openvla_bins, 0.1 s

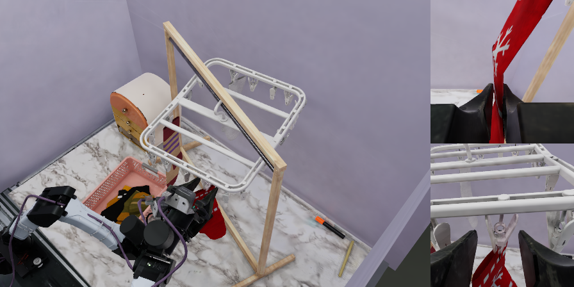R -25 106 1127, 51 -81 28, 84 42 -33, 50. L -25 193 1230, 79 -61 -1, 33 44 -83, 12. Camera 1371, 0 -65 -76

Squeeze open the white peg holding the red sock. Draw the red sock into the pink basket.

128 128 127 129 129 128 143 128 128 128 128 128 128 0
